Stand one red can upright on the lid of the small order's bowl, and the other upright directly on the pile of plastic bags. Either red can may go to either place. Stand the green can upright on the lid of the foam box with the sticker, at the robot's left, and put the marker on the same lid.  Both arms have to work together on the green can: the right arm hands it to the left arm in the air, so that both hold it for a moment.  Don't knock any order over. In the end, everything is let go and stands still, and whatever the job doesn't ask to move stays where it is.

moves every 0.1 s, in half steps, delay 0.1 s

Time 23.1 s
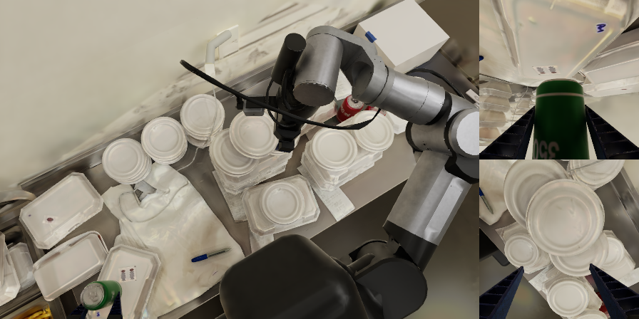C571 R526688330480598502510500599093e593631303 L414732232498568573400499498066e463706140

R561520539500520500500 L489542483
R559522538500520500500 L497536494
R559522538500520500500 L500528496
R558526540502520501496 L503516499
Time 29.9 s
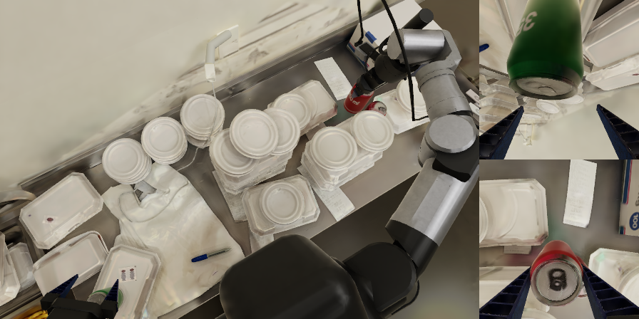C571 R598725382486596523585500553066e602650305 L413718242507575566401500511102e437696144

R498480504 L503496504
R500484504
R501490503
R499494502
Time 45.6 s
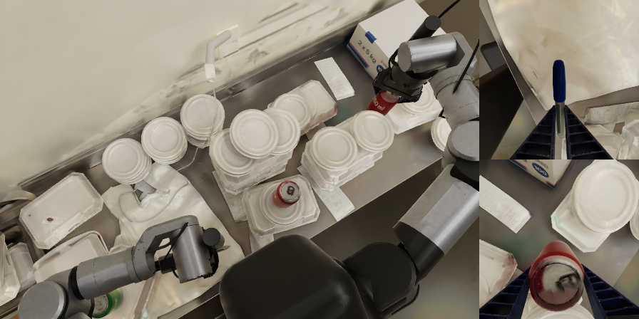C571 R617724376513596524589500455066e610645299 L480741258501600500470500595013e418667231

hold
hold
hold
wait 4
R489474508503494499490 L483488498500504500490
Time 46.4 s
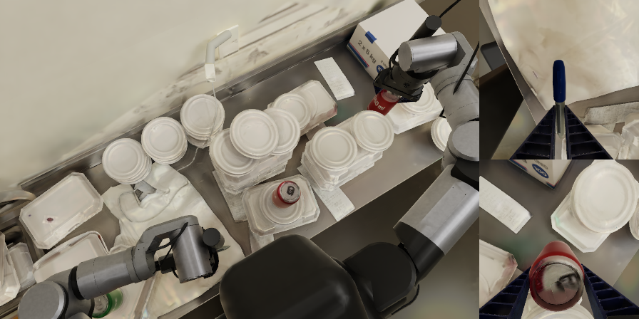C571 R618724376513596524589500455066e610645299 L480741258501600500470500595013e418666230

R478446516503488499490 L468476497500508500490
R471442521504488500490 L468474501502508501490
R462450521505484498490 L461492497502512501490
R451454520505476498490 L449508494500514500490
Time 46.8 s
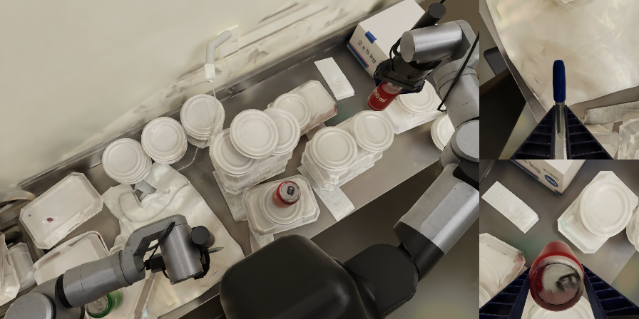C571 R614715379512595527592500461066e609643299 L474738258500600500476500597013e414663226

R456464515504480500490 L459512492500510500490
R454468505503480499490 L463508494500510500490
R445464498503472499490 L458506494500514500490
R439460500504472500490 L455504495500510500490
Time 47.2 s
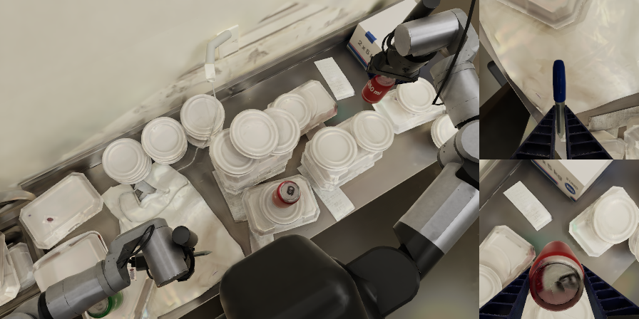C571 R605707381508595531597500475066e608641299 L465739256500600500485500599013e410662218

R447462486503474499490 L457500496500510500490
R444464473500472500490 L455498495500512500490
R444466468500472500490 L455498495500512500490
R445470462500472500490 L455500495500512500490
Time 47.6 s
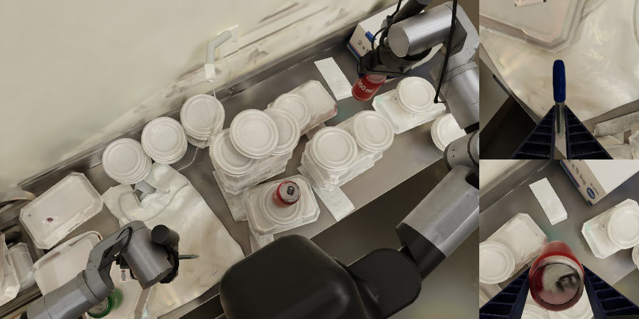C571 R594699377503594534600499494066e610638296 L456739255500600500495500600013e407660210

R447472454500472500490 L454504496500512500490
R448472452499474502490 L454504496500512500490
R449474451497474501490 L455506495500512500490
R452476450498474499490 L454506494500512500490e494504468
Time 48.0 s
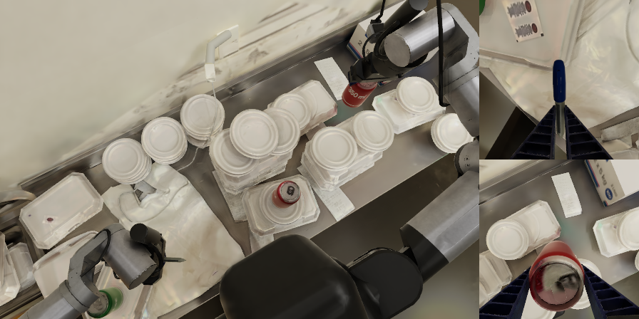C571 R585693368496594533599500512066e614635292 L447740254500600500505500600013e405658203

R452476450498476499490 L454506494498512499490e495506470
R452478445498476499490 L453500495500512500490
R452478445497476501490 L453494495500510500490
R455478445497476501490 L455492495500510500490
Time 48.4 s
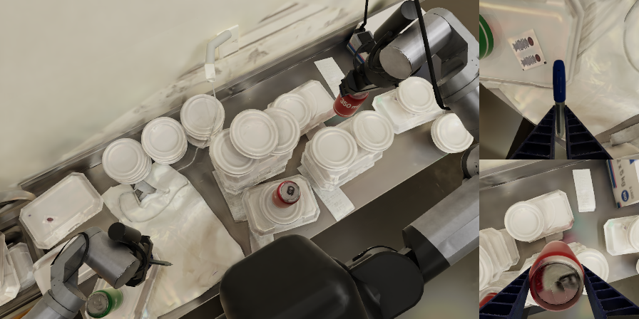C571 R575689358491595530596500528066e616634289 L438740253500600500515500599013e405657197

R454480446498476499490 L454496494500510500490
R452480445498476499490 L454498494500510500490
R452480445496476498490 L454500494500508500490
R454482446498476499490 L463510497500506500490
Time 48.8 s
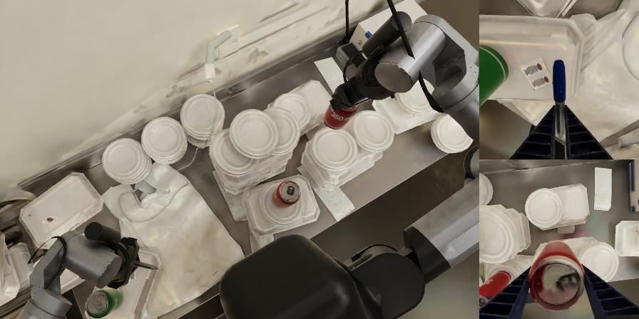C571 R566684346487596526590500543066e617633288 L428739251500600500523500597013e404655193

R449484446498476499490 L470522498500504500490
R452484445498476499490 L475528496500506500490
R449484446498476499490 L482526495
R449484446499476497490 L491522495
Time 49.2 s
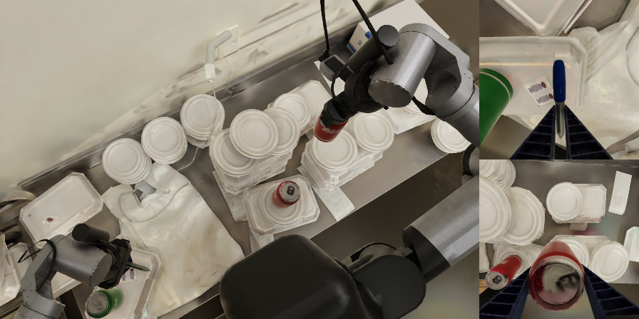C571 R557681336484596523582500557066e615632289 L423743251500600500527500596013e404656191

R448486448499474497490 L496520498
R448488448498474499490 L498518499
R446490447498474499490 L498514499
R448490448499474497490e470500527 L498514499
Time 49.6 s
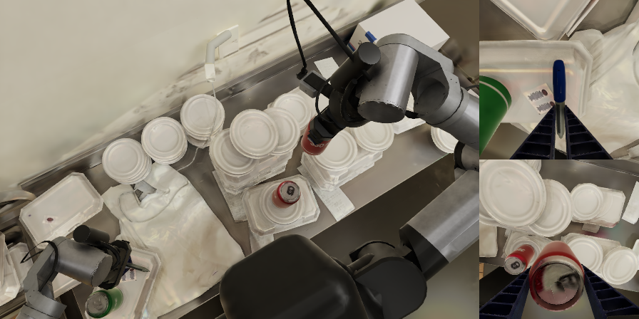C571 R547678325481596519571500570066e612631291 L422746250500600500527500596013e404657191

R447494450499472497490e467502528 L500510500
R446498449498472499490 L500504500
R446500449498474499490
R443502450498472499490 L500502500500500500518
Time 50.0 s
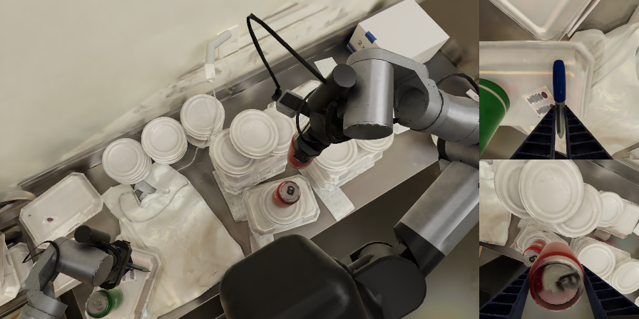C571 R537677315480597514557500582066e605630296 L422748250500600500527500596013e404658191

R443508450498470499490 L500502500500500500518
R445510451500472500490 L500502500500500500514
R444516452500472500490
R443520454500470500490
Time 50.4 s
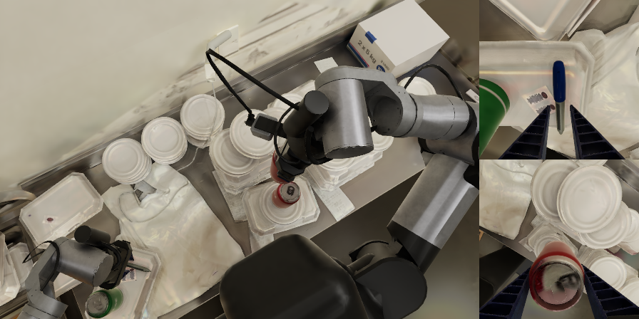C571 R525678306478597510540500592066e597629301 L422748250500600500527500596029e404658191

R445524458500470500490e454490514
R446528460500472500490e455492513 L501484503
R449534460499474497490 L501468503
R448538461499472497490 L499460506
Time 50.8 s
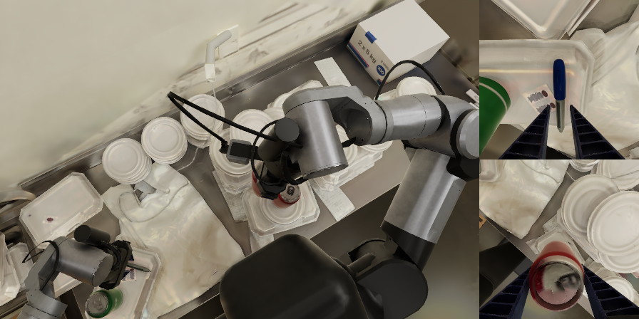C571 R514683297476597506521500598066e588629304 L422746250501600500527500596029e404657191

R450540462500472500490 L501452507
R452546463499474502490 L501442507
R454546462498474499490 L500438509
R456548463498476499490 L501440507
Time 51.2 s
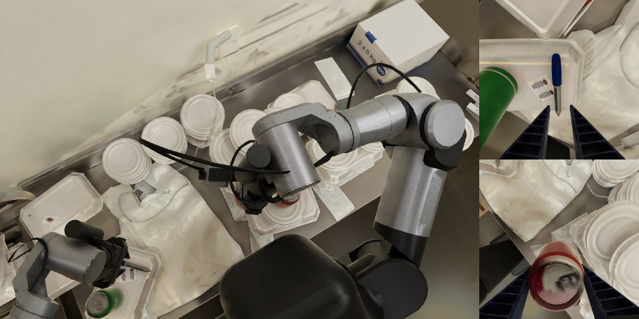C571 R503691290475597501502499600066e578631308 L422736252501600500526500596029e404654191

R455550465498476499490 L501440507
R459552467498476499490 L500440509e501492503
R459552467498476499490 L499438511e502492505
R460552465498476499490 L502440510
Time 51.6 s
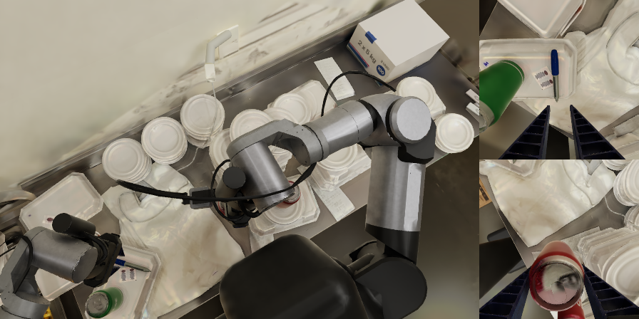C571 R494700284474597497485499599066e567635310 L422724253500600500527500596029e405650192

R460552465497476501490 L500440509
R461554466497478501490 L500464504
R461556466498480499490 L501486503
R464556465498478499490
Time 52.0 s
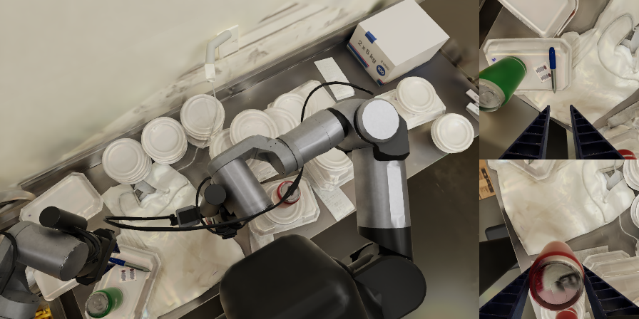C571 R485710278474596492469499595066e557641310 L423716254501600500527500596029e405648193

R465556468498480499490
R467558469498480499490e453548495
R468560470498480499490e455552495
R471562469498482499490 Le503484499
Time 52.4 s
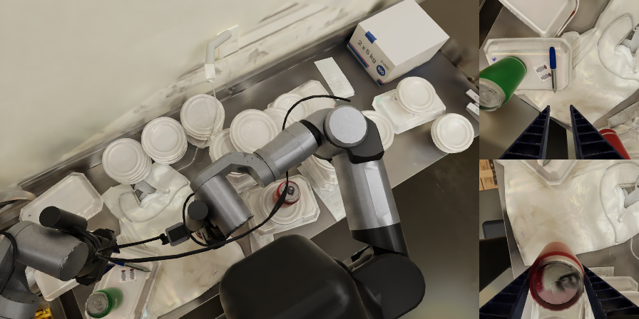C571 R478721272476596489456499590066e547648310 L423715254501600500527500596029e405648193

R472564472498484499490 Le503484499
R477562475498486499490
R489542483498492499490
R493536487498494499490
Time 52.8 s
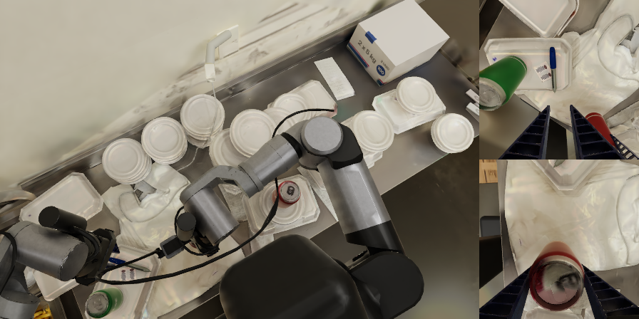C571 R472733268477596486447499585066e541656308 L423715254500600500526500596029e405647192

R492538489
R494538486498496499490
R495530488498494499490
R497520492
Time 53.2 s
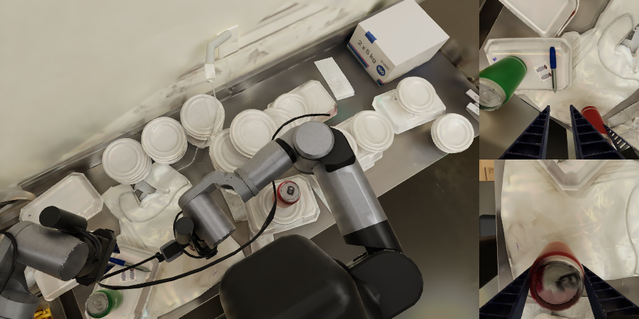C571 R470739266477596485444499583066e539660307 L423715254500600500527500596029e405646192

R499518493
R499518493
R501518494 Le503488499
R501518494 Le503486499
